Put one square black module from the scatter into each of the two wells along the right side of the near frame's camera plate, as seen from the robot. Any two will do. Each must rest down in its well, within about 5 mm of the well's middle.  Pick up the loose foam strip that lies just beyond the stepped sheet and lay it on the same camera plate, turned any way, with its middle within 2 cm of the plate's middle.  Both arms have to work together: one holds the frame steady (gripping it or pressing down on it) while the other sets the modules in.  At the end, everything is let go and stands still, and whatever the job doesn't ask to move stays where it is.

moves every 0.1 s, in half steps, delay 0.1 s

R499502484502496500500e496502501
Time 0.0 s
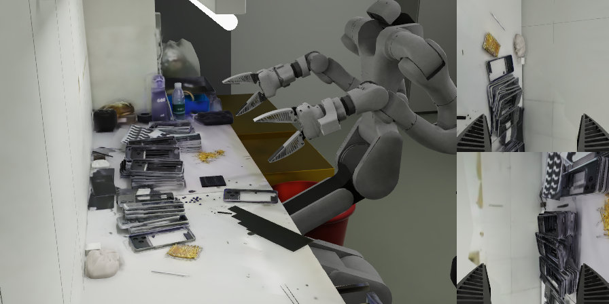C520 R500640766408535481535594506119e655648772 L523639645408534484466406493119e677648674

R496504438508482502500e485510503
R494512375515466505500e468520508
R502520321523452509500e457526512
R519530288533440510500e444530516
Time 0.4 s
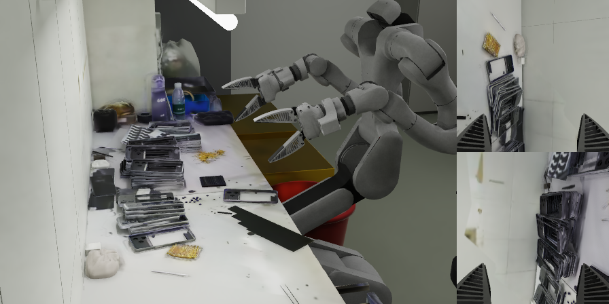C520 R500643748412536469531593518119e650650773 L523639645408534484466406493119e677648674

R542544276542432514500e429534517
R565564284549428518500e425532520
R584584309553428519500e422530521
R592600345555432519500e422526521
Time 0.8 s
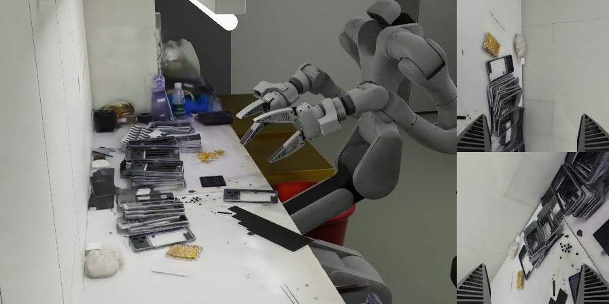C520 R511654703431542441504584555119e639656777 L523639645408534484466406493119e677648674

R585608388555440519500e429520519
R571602430549450518500e438514516
R552582463540462516500e452510515
R527554485524476511500e471506511
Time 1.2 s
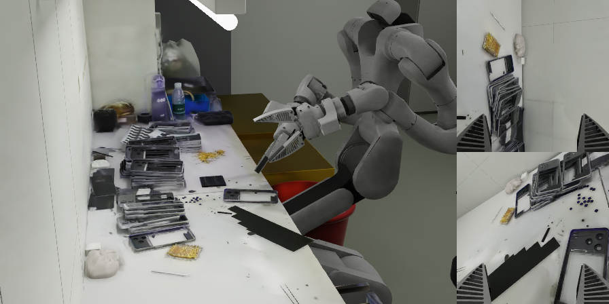C520 R529675681451558435469558575119e627659780 L523639645408534484466406493119e677648674

R509524498509490504500e487502506
R502506498
hold
hold
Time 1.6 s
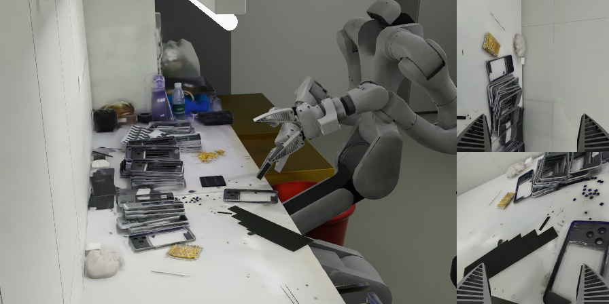C520 R531679680453561436462551577119e624660781 L523639645408534484466406493119e677648674

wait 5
R502502498500500500460 L499506504494506497460
R502506498500500500460 L496512507491512496460
R502512498500500500460 L495516517485518495460
R502516500500502500460e522496492 L493520523479522492460e510486418
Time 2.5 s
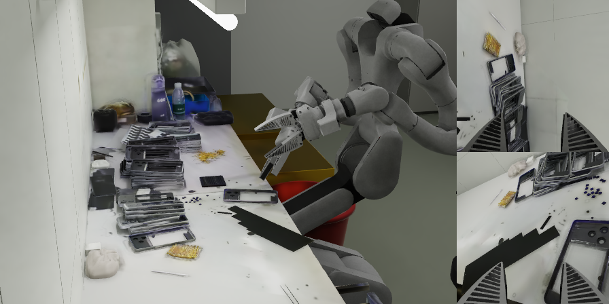C520 R531680679454561435461551576069e624660782 L523641645408536486464407499070e678648670

R502514502500502500460e523496486 L492516519483520495460e507486422
R504514501500500500461 L493518517483520495484
R497516506502502500476 L494520521481522492500
R497514506 L494516519485518495500
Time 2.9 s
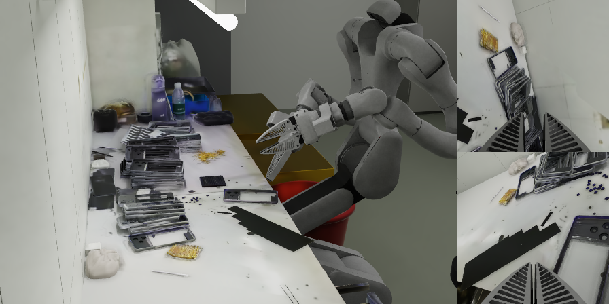C520 R532683679454561435460551576002e627659781 L522645649408539495460410516025e679645656

R500512502 L495516517483518495500e497474424
R500514500e519496498 L494520519481522492500e493464409
R500512502e520496494 L495520515483518493500
R502512500 L495518517483518493500
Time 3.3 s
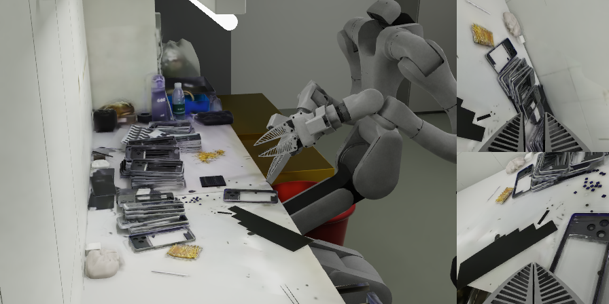C520 R532685679454561436461551577000e628659781 L521648652410543502460414532025e678640642

R499516504 L494520521481522492500e482464427
R497514504 L495516515483520495500e486458428
R500514502498500502500 L495518515483520495500
R500514502e518496501 L496524520481520492500
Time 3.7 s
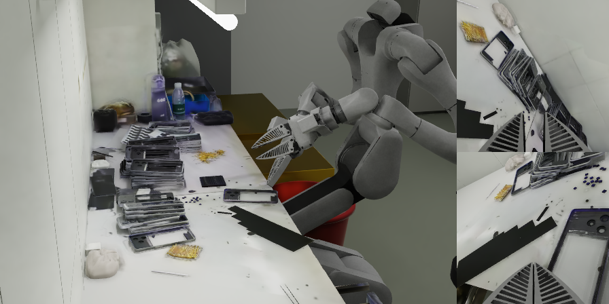C520 R533687678454561435460551576000e630659781 L520652655413548508461421547025e675634630

R501514504e520496492 L495518517483518493500e473458440
R502514502 L495518517483520493500e470446433
R497516506 L495520517481522492500
R497514506 L497518516483518495500
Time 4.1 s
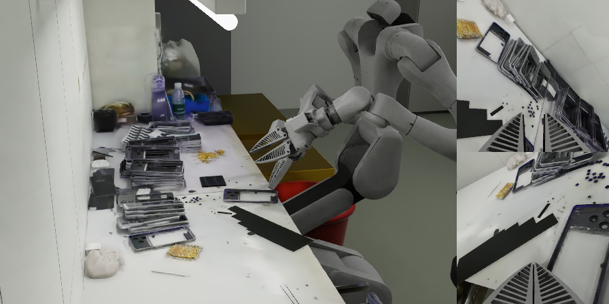C520 R534689678454560434460552576000e632658782 L519655658416553513464428560025e670627620

R500512502 L495516515483518495500
R500514500 L495522517481520492500e456436444
R500512502 L495518515483518495500e457428447
R500512502 L497520516483518493500
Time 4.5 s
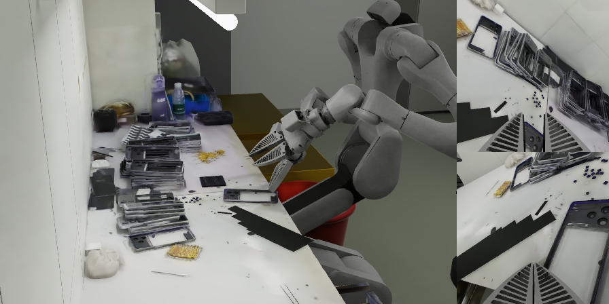C520 R534692678454560435460551576000e633658783 L518660662421559517471439574025e662618610

R500514500 L497524518483520491500
R500512500 L493516513483520495500
R500510502 L493516515483520495500e449434470
R500510502 L494520519481520492500e439426470
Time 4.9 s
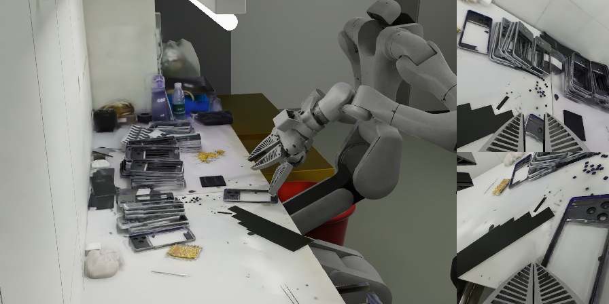C520 R534694678454560435460551576000e633658784 L518664665427565521478450584025e653608604

R500510502 L493516513481518494500
R500506502 L490508510482518497500
R500504502 L491514515483520495500
L490510510483518495500e446476494
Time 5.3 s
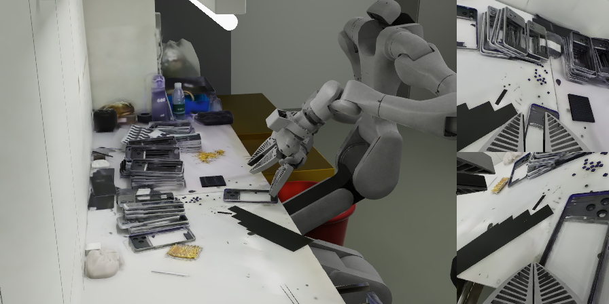C520 R534696678454560435460551576000e634658785 L518670669434572522488461591025e641597600

R498504502 L484502507480518498500e448504496
R496506501 L479496514482520499500
R498506502 L474488509484518501500
R498506502 L472486509485516503500
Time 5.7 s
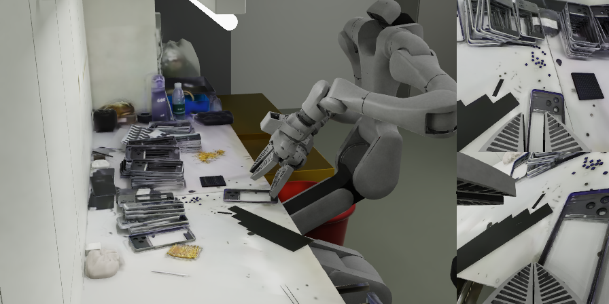C520 R535697678454560435460551576000e634658786 L519675672442579521499473596025e630596599

R498506502 L481496513486516499500
R498506502 L484500511486514499500
R498504502 L484496511488512500500
R497502504 L489500512490512498500e461494503
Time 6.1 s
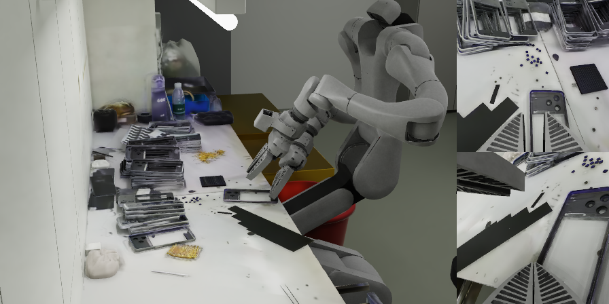C520 R534698678454560435460551576000e634658786 L516677674446582519508483598025e621601600

R497502504502502498500 L491500513492512498500e463484501
R498502502 L485494503492510500500
R498502500 L489500504492508498500
L495502507492508498500e471484502
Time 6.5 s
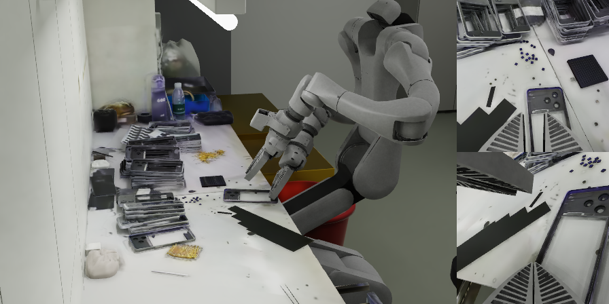C520 R534698678454561436461551577000e634658785 L516679676449584518516489598025e614601600

L493498507494508501500
R498500500 L487492502494506501500
R498502500 L493502503494506499500
L489496502494506501500
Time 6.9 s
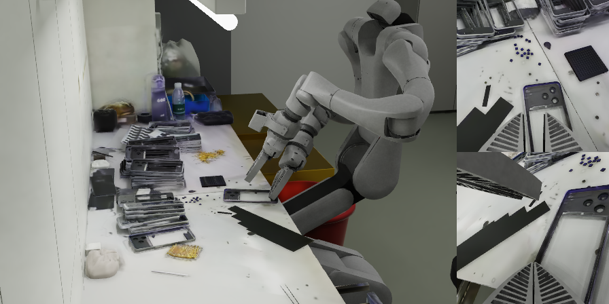C520 R534698678454561436461551577000e634658785 L516681678451586517520493598025e609599601

L495502505494506499500
R500502500 L489496502494506501500
L487494502494506501500
L491500502492506500500
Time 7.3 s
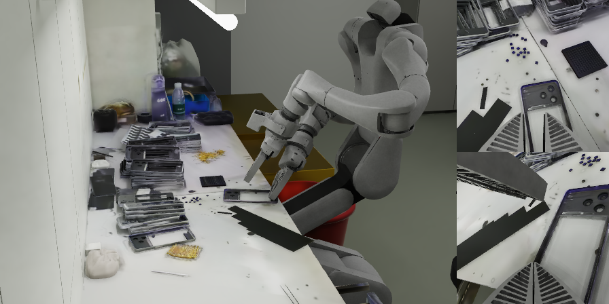C520 R534699678454561436461551577000e634658785 L516682679454587516524495597025e604596601

R500504500 L487498502494506501500
R500504500 L482490500493506503500
L492496500496504501500
L490492498
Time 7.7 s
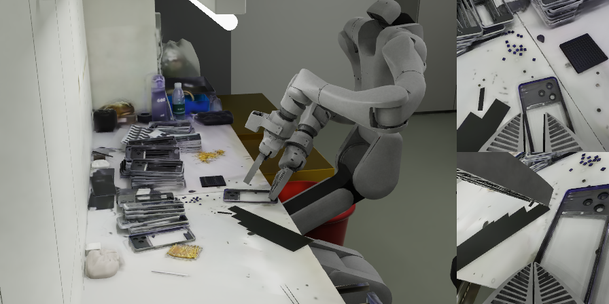C520 R534699678454561436461551577000e634658785 L515683680455588514528499596025e600593602

L494496497
L496498497
L496498499
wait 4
L487502502e493500503
L460510506504498501500e478506510
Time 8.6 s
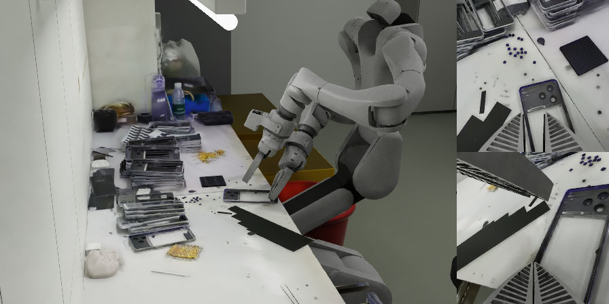C520 R534699678454561436461551577000e634658785 L515682680455588514529500596025e599592602

L427520516507498504500e460512519
L402530522507498504500e443514530
L388534523505498505500e431512541
L382536522503500507500e428508547
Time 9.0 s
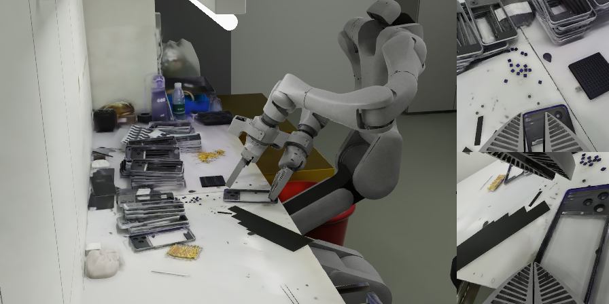C520 R534699678454561436461551577000e634658785 L498688682453587515527498596025e590595607

L386534518501502506500e431502550
L402528513499502506500e439498549
L424520512499502506500e453496540
L453510509e470496527
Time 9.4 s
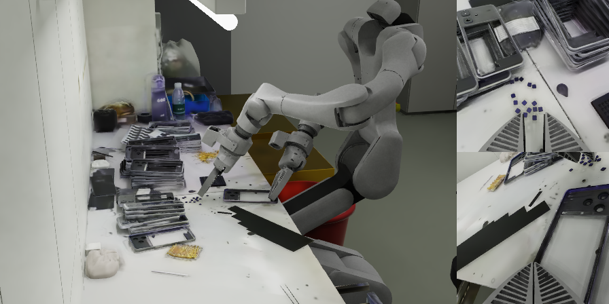C520 R534699678454561436461551577000e634658785 L478696683449585515528500596025e578595616

L478500506e487498512
L493496505
L499498506
L499500504
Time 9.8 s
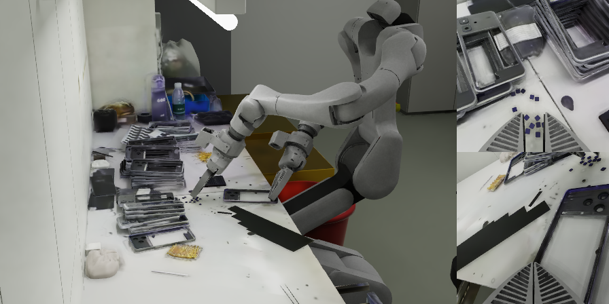C520 R534699678454561436461551577000e634658785 L473697684449584515528500596025e575595619

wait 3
L506504503500500500485
L509510504498500498485
L512514500498500498494
L512514502
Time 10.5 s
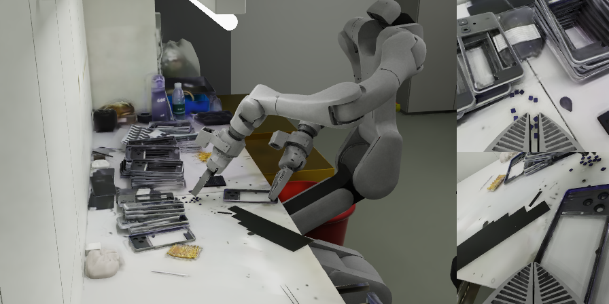C520 R534699678454561436461551577000e634658785 L473697684448584515528501596009e574595619

L514514501
L513514498501500496500
L511512498
L509512498
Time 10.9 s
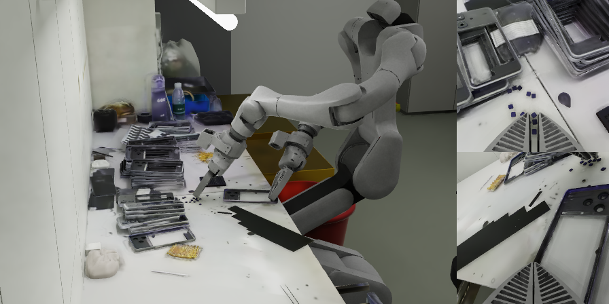C520 R534699678454561436461551577000e634658785 L474698685449585515529500596009e575596619

L512512500
L512512500
L510510500
L508508500
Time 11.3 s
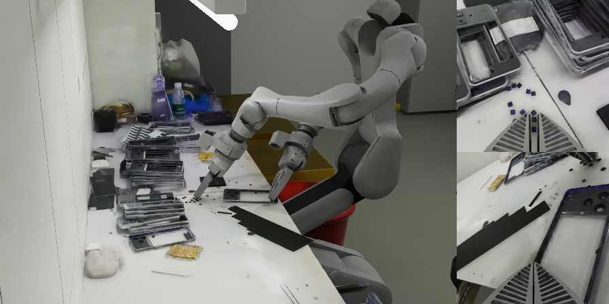C520 R534699678454561436461551577000e634658785 L475699685450585515529500596009e575596619

L506508499
L506508499
L506508499
L504504499
hold
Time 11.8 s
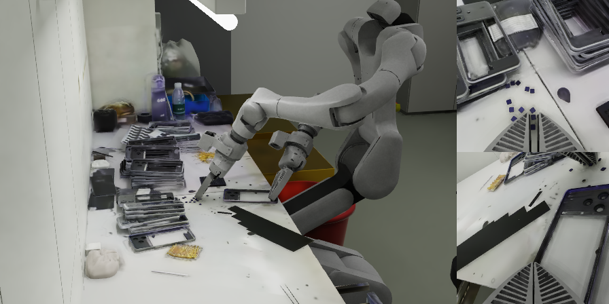C520 R534699678454561436461551577000e634658785 L476700685450585515529500596009e575596619

hold
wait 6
L500502500498500500490
L500502500498500500490
hold
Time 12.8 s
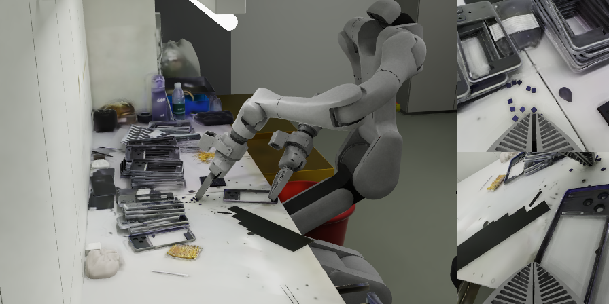C520 R534699678454561436461551577000e634658785 L476700684450585515528500596001e575596619

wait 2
L500496502
L500492502
L502484502
L502476502
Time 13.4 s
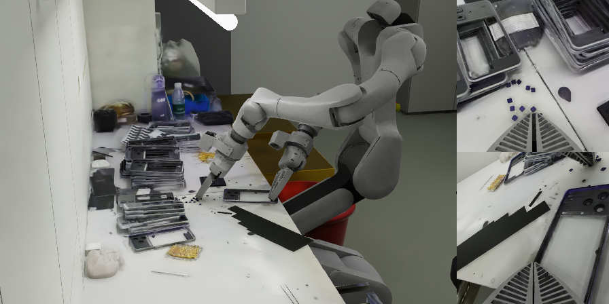C520 R534699678454561436461551577000e634658785 L476700684450585515528500596001e575596619

L504470503
L507470504
L509474504
L509476504
